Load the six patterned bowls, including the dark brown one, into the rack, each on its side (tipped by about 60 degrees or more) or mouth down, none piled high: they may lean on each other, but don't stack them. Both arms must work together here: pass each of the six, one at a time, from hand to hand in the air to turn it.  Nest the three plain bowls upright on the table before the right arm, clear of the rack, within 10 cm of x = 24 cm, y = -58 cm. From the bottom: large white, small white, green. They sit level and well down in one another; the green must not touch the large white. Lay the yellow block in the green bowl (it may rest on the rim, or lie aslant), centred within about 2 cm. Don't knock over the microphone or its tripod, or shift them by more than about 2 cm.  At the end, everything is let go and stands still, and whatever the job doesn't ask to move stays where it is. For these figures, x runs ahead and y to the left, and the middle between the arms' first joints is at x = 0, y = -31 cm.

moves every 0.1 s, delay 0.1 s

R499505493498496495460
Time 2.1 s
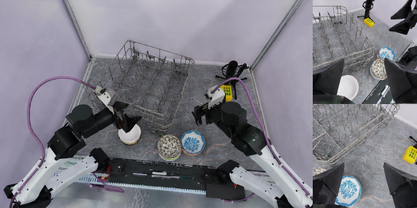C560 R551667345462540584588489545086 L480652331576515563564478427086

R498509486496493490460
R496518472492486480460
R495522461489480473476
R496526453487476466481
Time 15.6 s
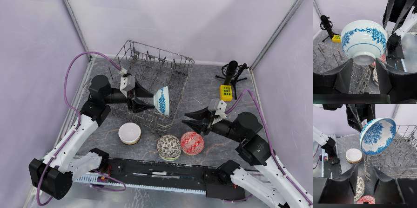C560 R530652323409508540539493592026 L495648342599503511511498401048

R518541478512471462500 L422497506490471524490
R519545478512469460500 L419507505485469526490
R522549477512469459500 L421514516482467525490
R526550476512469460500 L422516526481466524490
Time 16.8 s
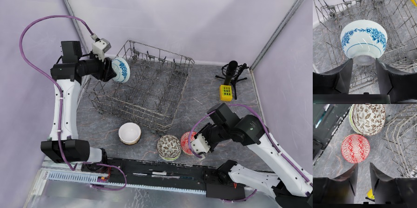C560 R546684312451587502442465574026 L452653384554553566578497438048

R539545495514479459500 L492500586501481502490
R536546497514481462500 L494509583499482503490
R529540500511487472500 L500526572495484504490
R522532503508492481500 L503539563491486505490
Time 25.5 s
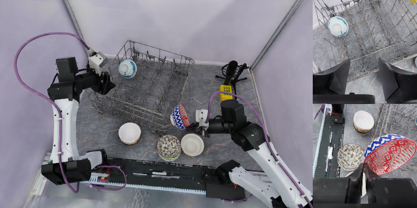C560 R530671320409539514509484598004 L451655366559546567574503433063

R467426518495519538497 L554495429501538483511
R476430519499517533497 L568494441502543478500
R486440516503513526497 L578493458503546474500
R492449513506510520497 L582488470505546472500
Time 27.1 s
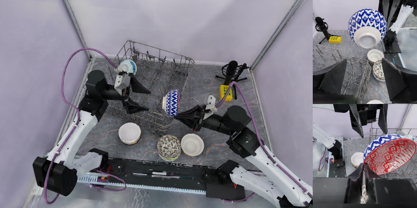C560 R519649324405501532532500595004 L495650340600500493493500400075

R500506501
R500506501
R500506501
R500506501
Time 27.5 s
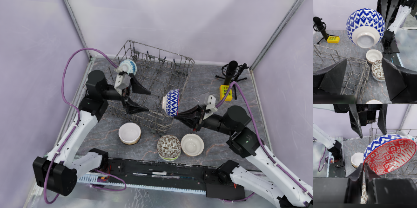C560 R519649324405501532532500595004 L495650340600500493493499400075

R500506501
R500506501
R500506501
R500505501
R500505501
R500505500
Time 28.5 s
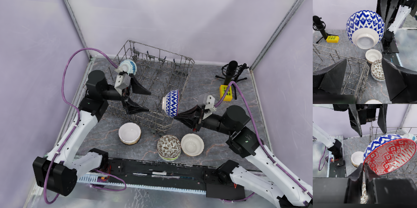C560 R519651324405503532532501595004 L495650340600501493493498400075

hold
L510500499
L519500498
L528500497500500499500
L531500500
L526499506500496499500
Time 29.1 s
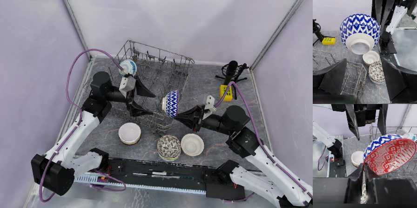C560 R519651324405503532532502595004 L501650336599501488488498401075

L521499508500495499500
L516497509500495499500
L514495508501496498500
L510494507501497498500
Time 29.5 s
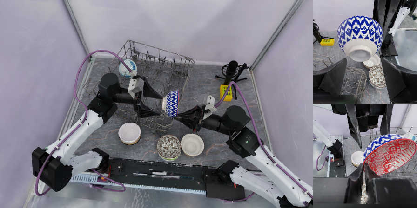C560 R519651324405503532532501595004 L508652336599502489489497401075

L507493507501497498500
L504493507502497498500
L503493505501498498500
L503493505
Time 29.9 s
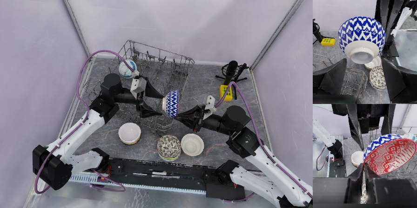C560 R519651324405503532532501595004 L508652337600501491491497400075

L503493504
L502494504
L501494502
L501494501
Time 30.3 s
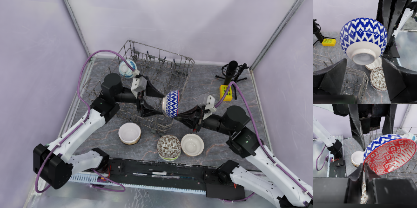C560 R519651324405503532532501595004 L509652338600501492492497400075

L500495500
L500496500
L500497500
hold
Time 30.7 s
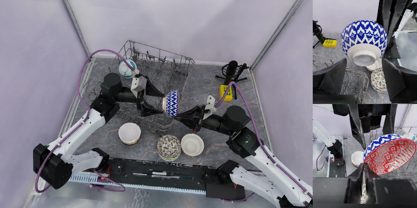C560 R519651324405503532532501595004 L509650338600500492492498400075

hold
hold
hold
hold
L500501500500500500460
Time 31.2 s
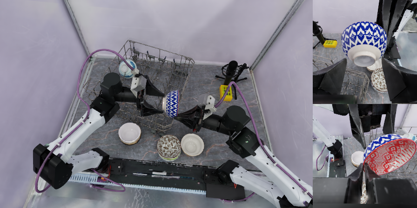C560 R519651324405503532532501595004 L509650338600500492492498400075

L500501500500500500460
L500501500500500500460
L500501500500500500460
L500501500500500500460
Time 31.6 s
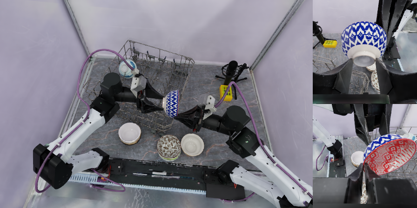C560 R519651324405503532532501595004 L509650338600500492492498400049

L500501500500500500460
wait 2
R500500501500500500523
R500500501500500500523
R500500500500500500520
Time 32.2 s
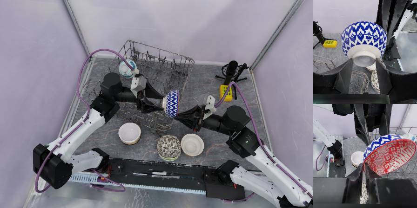C560 R519650324405502532532500595016 L509650338600500492492498400049

R499504499
R499506499
R500506500497500499500
R500506501497500499500
R500505500
R499505499
R510505495498500498500 L489500500501499501490
R520506492 L479499501
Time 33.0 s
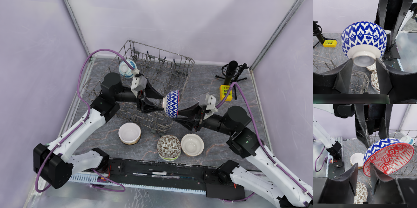C560 R519649325405500532532499595026 L509650338600500492492498400049

R528517487499498489500 L462496501500491509490
R530527483501495481500 L449492500499485516490
R526544479502491468500 L439488501498479525490
R524554478503488459500 L434486505498474530490
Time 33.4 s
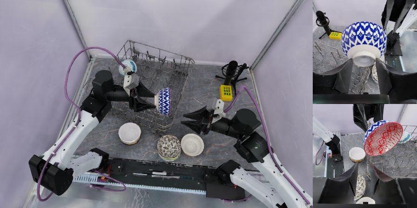C560 R528653321406511532532494595026 L497646341599509507507497400049

R525563476504487453500 L442501527494474530490
R527570476504487449500 L451517548490475529490
R530573475505488447500 L471527566489483522490
R535570477507489446500 L488533576490489515490
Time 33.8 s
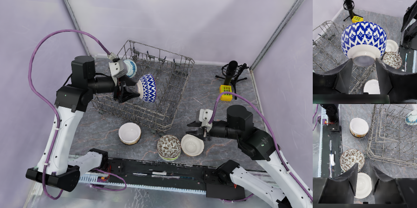C560 R532667316413543523517481597026 L483640350591529530531502405049

R539565482509491447500 L499525577495494509490
R542561486510492448500 L503509576502496504490
R542558489511493448500 L505492577507497501490
R543558491512494448500 L507489581509497500490
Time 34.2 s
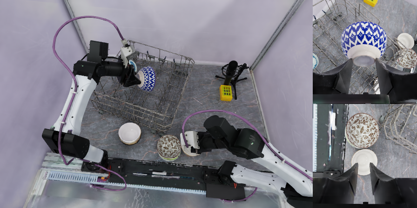C560 R539686307440578516491474596026 L483654375583545533540491409049

R542560492511495451500 L508498582508497501490
R540560494511497456500 L509507580505496502490
R532546500509500469500 L510524570502495506490
R523535503508502480500 L511536562500494509490
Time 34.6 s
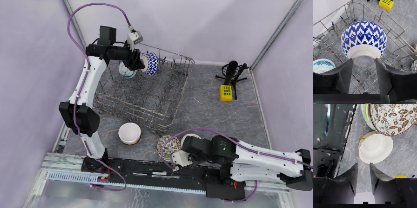C560 R547706302480596518467477591026 L485658401580547537545495411049

R514516505506503491500 L512543548498494511490
R507506505505503497500 L514543539498494512490
R503501503503502499500 L511531529499495510490
R503500502503502499500 L506520522500496507490
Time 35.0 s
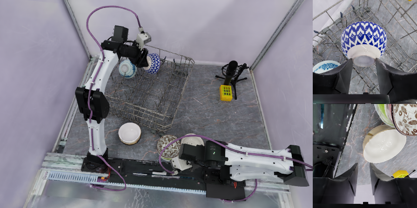C560 R551712303491597522465476591026 L490677417569560539552496414049

R504500502502502498500 L501503513501497504490
R505500502502502498500 L500493506
R504501501 L500488502
R504501501 L501487501503501498490
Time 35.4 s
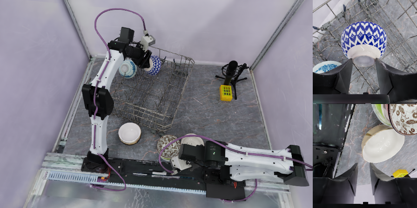C560 R551712303491597523466475591026 L489681420565564541554498416049

R504501500 L502488500502501498490
R503500500 L502487500502501497490
R502500499 L502488500502501497490
R502500499 L502492500502501498490
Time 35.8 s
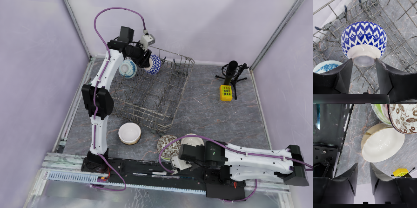C560 R552712303492597524467474591026 L489680421565564542555499416049

R502500499 L502495498
L503495498
L502495499
L502496499
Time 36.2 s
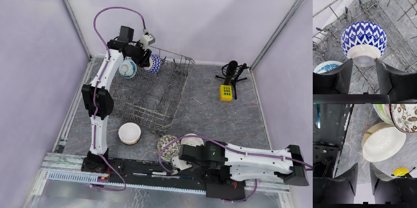C560 R552712303493597524467475591026 L490679421565563542554499416049

L502496499
L501496499
L501496500
L500497500
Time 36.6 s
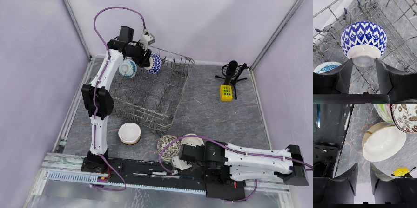C560 R552712303493597524467475591026 L490679421566563541554499416049

L500497500
L499498499
L499498499
L499498499
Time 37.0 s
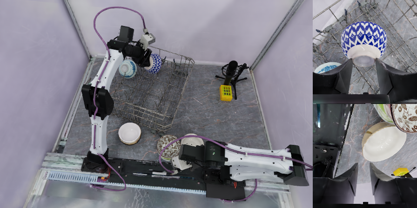C560 R552712303493597524467475591026 L490679421566562542554499416049

hold
hold
hold
L500502499
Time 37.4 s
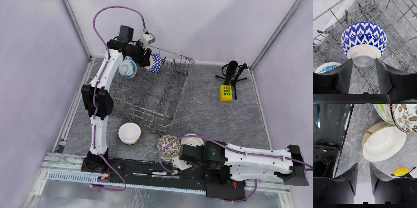C560 R552712303493597524467475591026 L490678421566562542554500416049

L500502499
L500502499
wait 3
R499510502 L502510501497500503490
R498519503500499501500 L504519502495499506490
R497527505 L505532503494499507490
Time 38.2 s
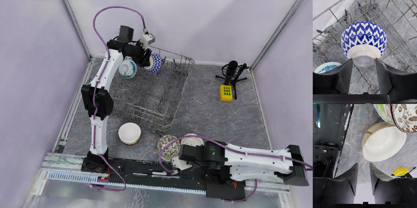C560 R552713303493597524466475591026 L490678420566562541554499416049

R495530507 L506546506494499509490
R491527508500499503500 L504561507493499510490
R490525510500500504500 L501570509493498511490
R490516508500500504500 L500569512494498510490
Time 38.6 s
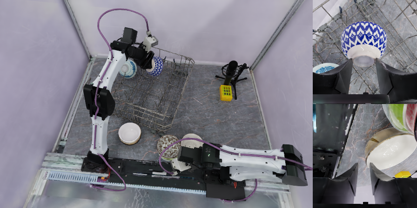C560 R553721304495597524465476591026 L493683419564566538553498415049

R492509505500500504500 L500562513496498510490
R493504503500499504500 L500552513498499508490
R496503502500499503500 L500546512499499508490
R497503502 L499538510499499507490
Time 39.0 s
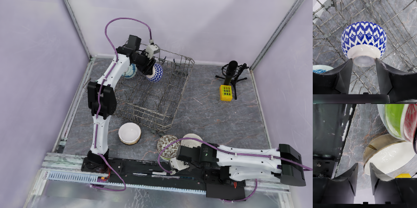C560 R552724305493597524466475591026 L493696419561571536554496416049

R498503501 L498531509499500506490
R499502501 L498528508499500506490
L497526507498500505490
L497526506498500505490
